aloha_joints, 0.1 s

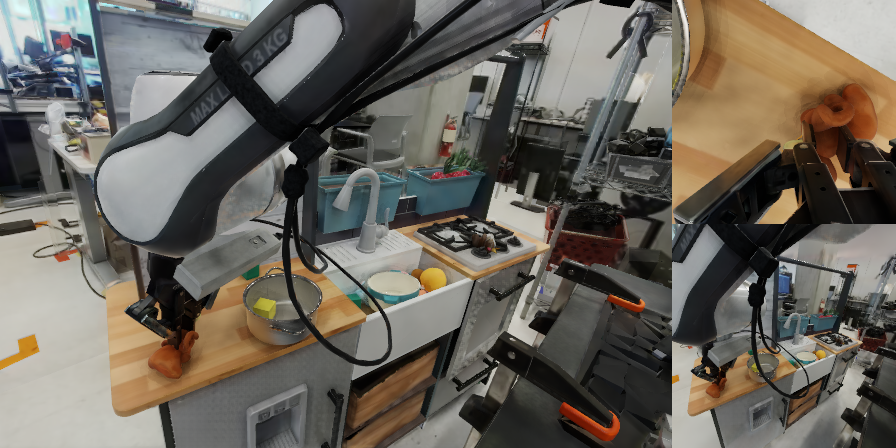R joints 29 80 -5 -52 8 138 2, 688 348 42, 7 4 -100, -36 93 1, 19. Camera 294 455 395, 65 -65 -40, -67 -73 10
[0.512, 1.404, -0.091, -0.914, 0.133, 2.401, 0.041, 0.21]

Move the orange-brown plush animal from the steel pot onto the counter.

[0.512, 1.402, -0.089, -0.915, 0.129, 2.401, 0.044, 0.05]
